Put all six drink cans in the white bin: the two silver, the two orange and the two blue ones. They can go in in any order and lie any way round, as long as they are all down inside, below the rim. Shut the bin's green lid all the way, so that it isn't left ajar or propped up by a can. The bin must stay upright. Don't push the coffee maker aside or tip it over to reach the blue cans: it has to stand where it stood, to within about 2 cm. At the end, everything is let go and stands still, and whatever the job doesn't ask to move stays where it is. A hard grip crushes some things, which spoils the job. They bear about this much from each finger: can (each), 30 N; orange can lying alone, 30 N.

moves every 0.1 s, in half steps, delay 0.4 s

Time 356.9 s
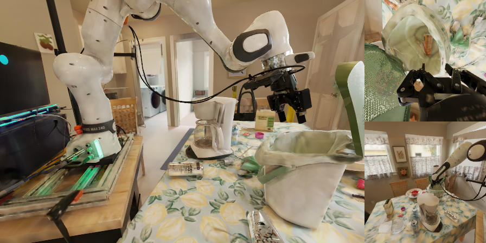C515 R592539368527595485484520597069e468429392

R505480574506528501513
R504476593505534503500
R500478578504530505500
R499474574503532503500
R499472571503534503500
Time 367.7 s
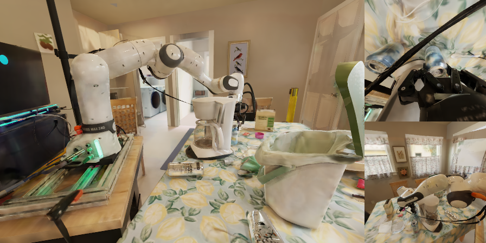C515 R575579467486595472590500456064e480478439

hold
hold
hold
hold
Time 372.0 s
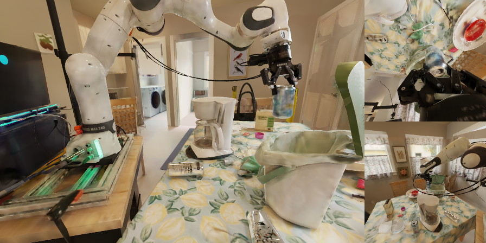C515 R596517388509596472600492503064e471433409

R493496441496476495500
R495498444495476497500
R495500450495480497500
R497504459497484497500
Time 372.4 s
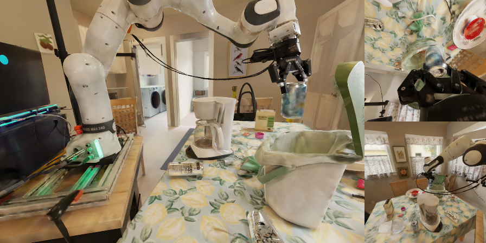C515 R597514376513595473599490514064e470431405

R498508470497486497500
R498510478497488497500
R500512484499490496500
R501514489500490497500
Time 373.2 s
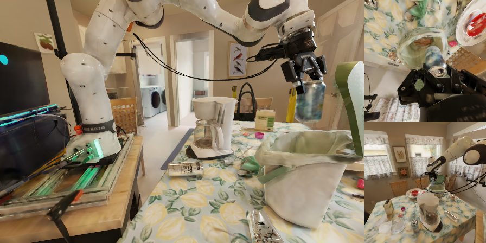C515 R598514362518594471596490526064e470430400

R506512501500494497500
R505510506502494496500
R505508509502494496500
R505508509502494496500
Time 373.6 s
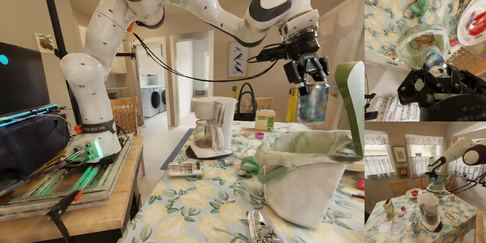C515 R598515359518594471596491528064e470431400

R505508509502496496500
R501508507
R497508505
R495504504
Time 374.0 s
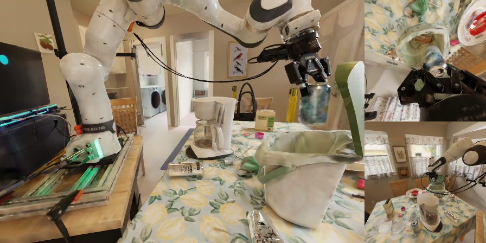C515 R599515359518594471595491529064e470431399

R494500502
R496496501
R496494501
R496494501
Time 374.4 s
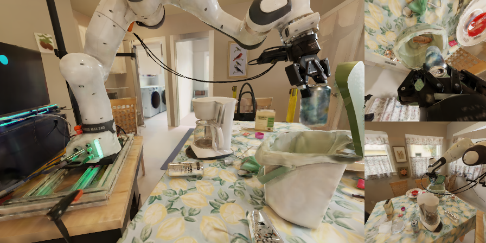C515 R600516360520594471595489530064e470431399

R494496502
R496496501
R497498503
hold
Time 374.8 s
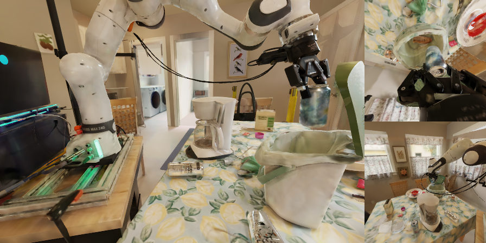C515 R599517359520594471595489530064e470431399

hold
hold
hold
hold
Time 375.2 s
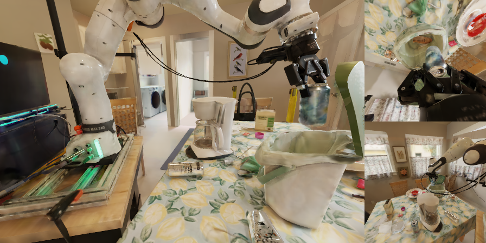C515 R599516360520594472595489530064e470430399

hold
R504526499498496501500
R510552499498492501500
R514580498500490500500
R520600496499492498500
R519580495499494498500
R520582496
R523582499
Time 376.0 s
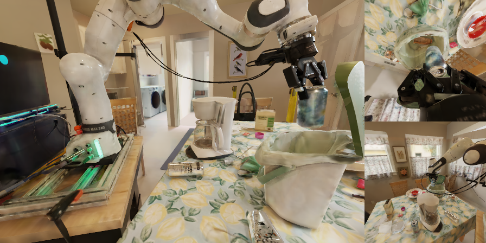C515 R598519360520594472594489532064e470431399

R524582501
R524586501
R523580499
R524572498
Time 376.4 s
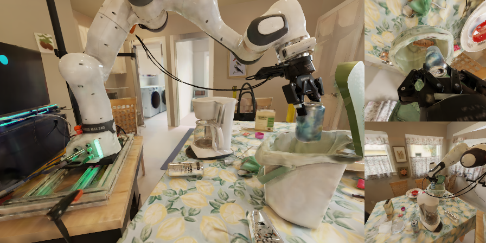C515 R599531360520594473593490535064e474435399

R522562498
R522554498
R522546498
R519542497
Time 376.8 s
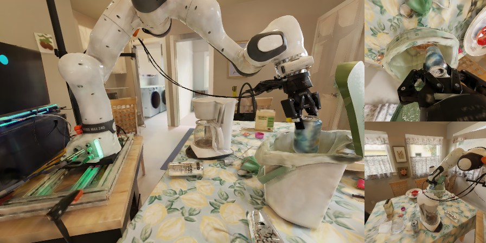C515 R600543361520594473593490536064e477439400

R519538497
R519534497
R519526497
R519518497
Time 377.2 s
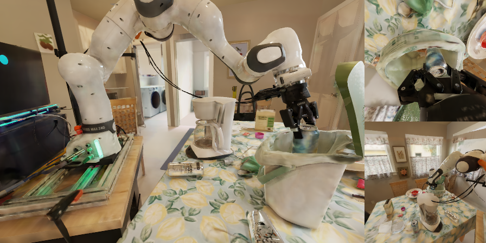C515 R600550362520594473593491537064e480442400

R519512497
R520508496
R517508496500504497507
R515506496500502497507
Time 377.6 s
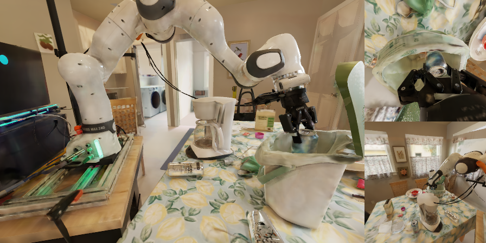C515 R600553362520594473592491537064e481444400

R510506497499502498505
R504502499
hold
hold
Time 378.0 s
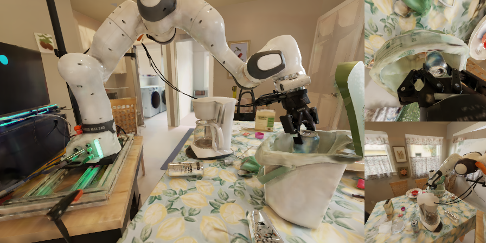C515 R602554362521594473593489536068e481445400

R497496500
R496498501
R494498499
R494498499
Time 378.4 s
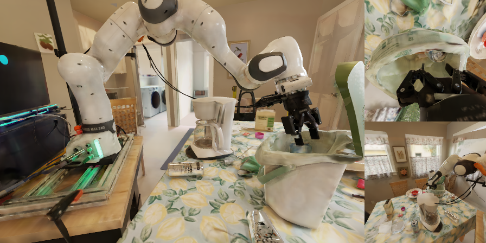C515 R603555361522594473593489535071e482447400

R494498499
R494498499
R490482501500498503500
R484466500
R480452501498488504500
R476444502496480508500
R470446502496472514506
R469454503496468517506
R470462504494464518500
R473470505494462518500
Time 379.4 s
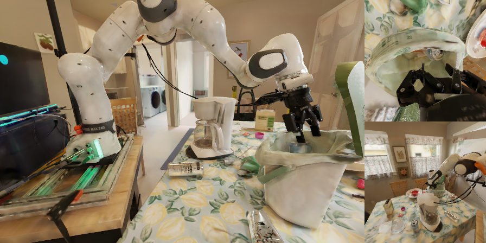C515 R604552362523593473592488537071e482445400

R475474505496460517500
R477476504496460517500
R477476501496458517500
R477474501497458518500
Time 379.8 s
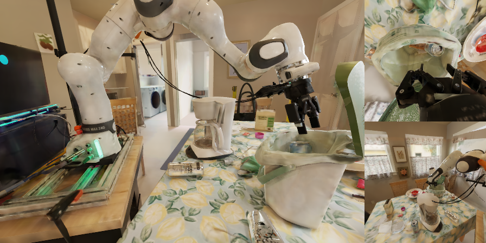C515 R603545362522594473587494549077e479442399

R478474502497458518500
R481474503496456517500
R484474503494456518500
R486476502494456518500
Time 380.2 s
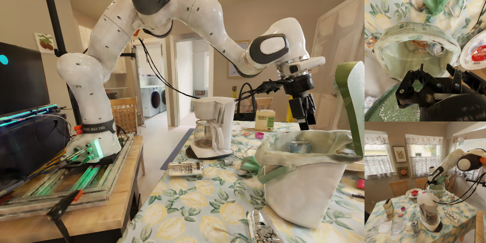C515 R602543363521594475577500564077e478440398

R488476502494454518500
R490474501494454515500
R492474499494454515500
R490474498494454515500
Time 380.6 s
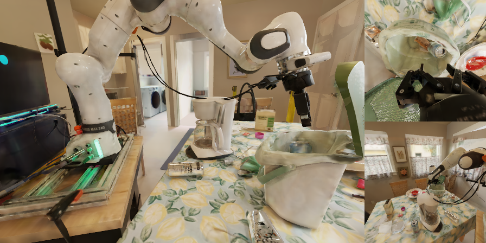C515 R601540363519595477563506578077e477438396

R492474499496452517500
R493474498496452517500
R493474498494450515500
R493474498494450515500
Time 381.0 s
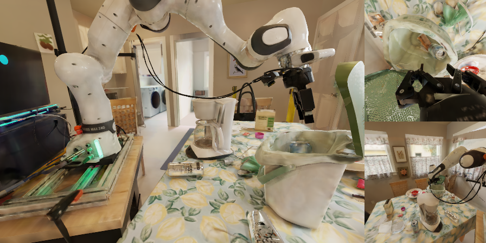C515 R600538364518596478545511589077e476437394

R493476498494450515500
R493476498494450515500
R493476498494454515500
R495476497495456512500
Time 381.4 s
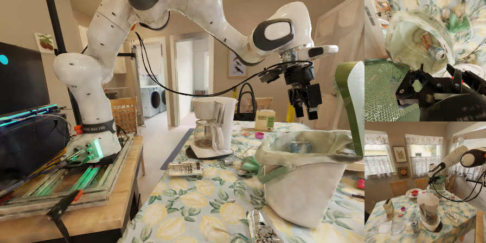C515 R600536365517597481523515596077e476437392

R495478497496460511500
R493480495496462511500
R493482495496472508500
R493484495497482505500
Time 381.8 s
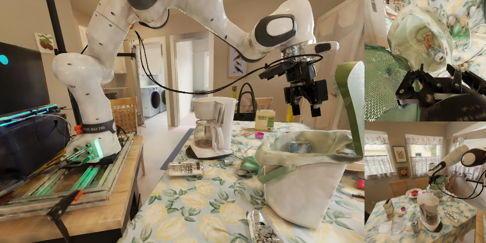C515 R600534365515597482501518598077e476437390

R493488495497490505500
R493488495498492504500
R493488495498494504500
R495488494498494504500
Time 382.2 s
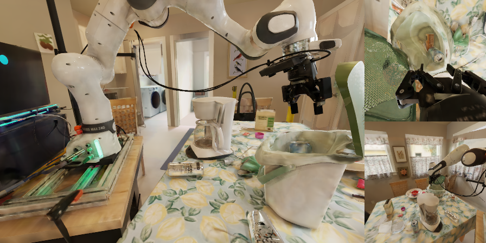C515 R600532366515598484485518597077e475437389

R495490494498496504500
R496492495
hold
hold
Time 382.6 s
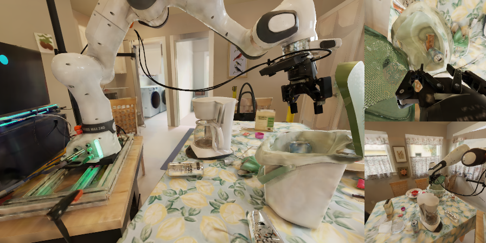C515 R599532366514598484483519597077e475436389

hold
hold
hold
hold
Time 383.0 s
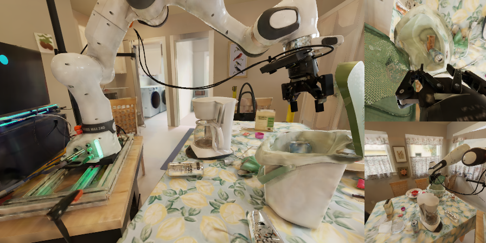C515 R599531365513598483481519596077e475436389

R476512509500500500508
R450522518501502502508
R425530529501502502506
R409532534501504502500
R409526534
R404526535500508500500
R402526535502508499500
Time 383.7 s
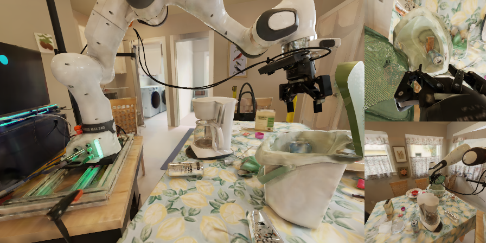C515 R596533366511598484480518596085e474435389

R397528536503510500500
R421520527502508499500
R420522525502508499500
R420524525502508499500
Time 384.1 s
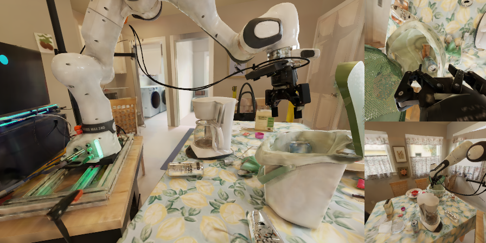C515 R585537370508598484480517597085e469429390

R409530529503510500500
R428524523502510499500
R425526523503510500500
R424530524504512502500
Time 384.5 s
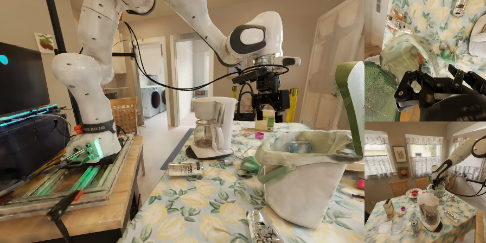C515 R574541374504599485482515597085e464425391

R415536526505512503500
R434528524506512501500
R434534524507514502500
R431540524511516507500
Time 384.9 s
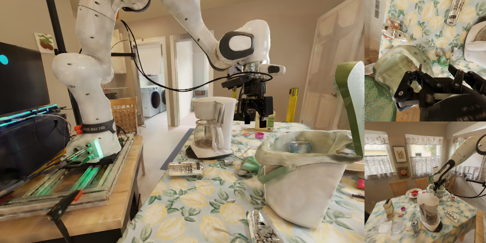C515 R563546377500599486483514598085e460422392

R424548527515518508500
R441538523512516505500
R438540523514514507500
R437546524516516510500
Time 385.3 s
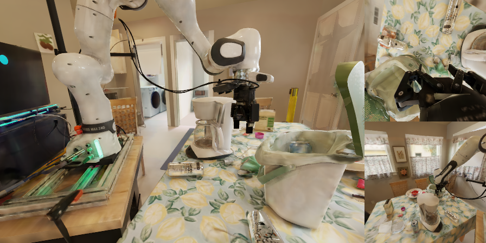C515 R553551379495599488485512598085e458420392

R428554526519516513500
R444544518516512510500
R443548516515512511500
R440554519516512513500
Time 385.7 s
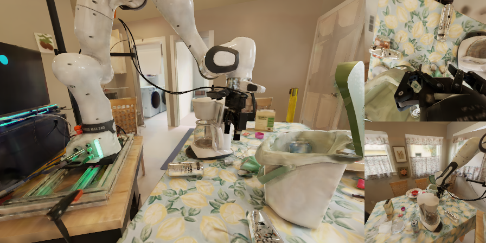C515 R544558382488599493490506599085e458420392

R431564524517512514500
R446552519515510511500
R447554518515510511500
R453554518513510510500
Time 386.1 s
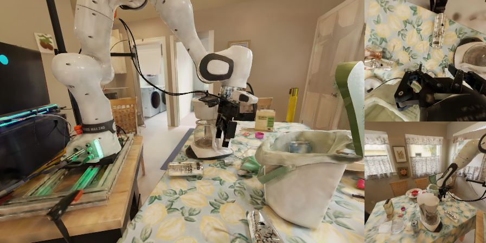C515 R535564385481598499494500600085e458421391

R453554518513510510500
R457550517512510508500
R466546513509510505500
R475540510507508502500
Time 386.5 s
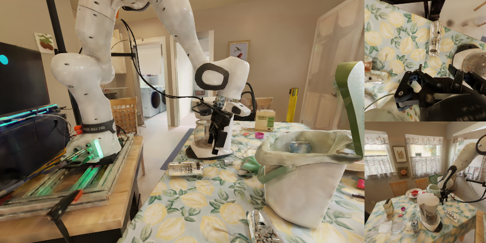C515 R526572387474596506498493600085e461423390

R482536510506508501500
R488532507504508499500
R491530508503508497500
R492530506505508496500
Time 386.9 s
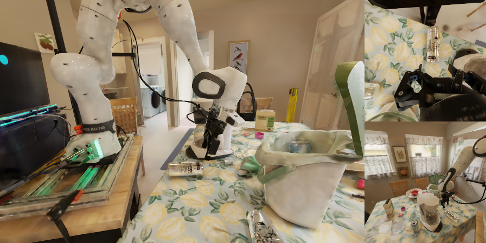C515 R519578389468594511500489599085e464425389

R494530505503508495500
R493528504503508495500
R494524502502506496500
R497520503502506496500
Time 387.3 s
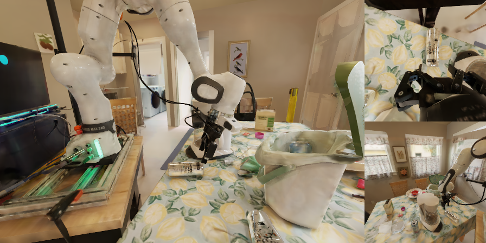C515 R517581390466593512501488599085e465426388

R500514503502506496500
R503512503502506496500
R504512502502506496500
R503512500502506496500
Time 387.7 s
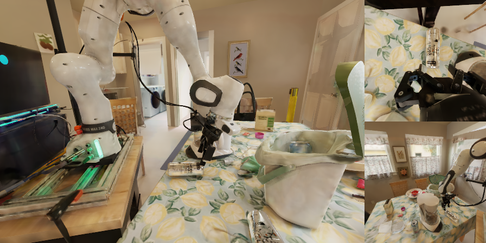C515 R515584391466593513502487599085e467427388

R503510500502506496500
R499508498
hold
hold
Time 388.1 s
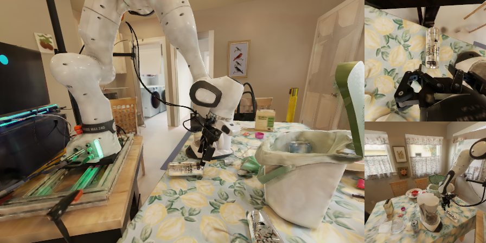C515 R515584391466593513502486599085e467428388

hold
hold
hold
hold
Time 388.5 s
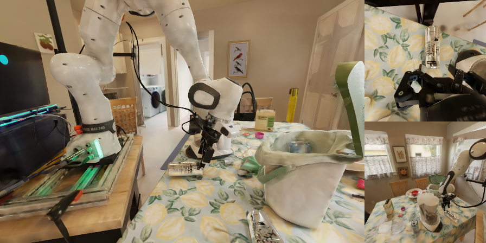C515 R515586391468594515504486599085e467428388

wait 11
R497516503
R494536505500498500500
R489550506
R486560509
R489552509
R491548510
R495542512
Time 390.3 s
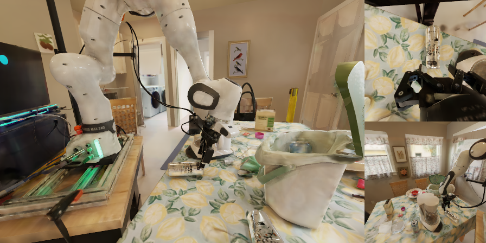C515 R515587391468594515504486599085e468429388

R496536511
R496534511
R496532511
R496532511
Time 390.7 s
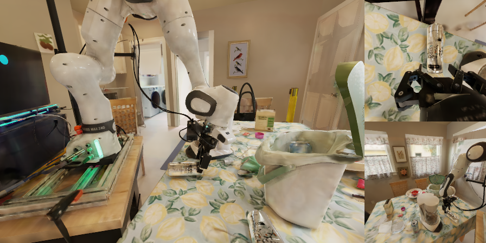C515 R513592391468594514503486599085e471431388

R493532511
R496528511
R496522511
R501518510
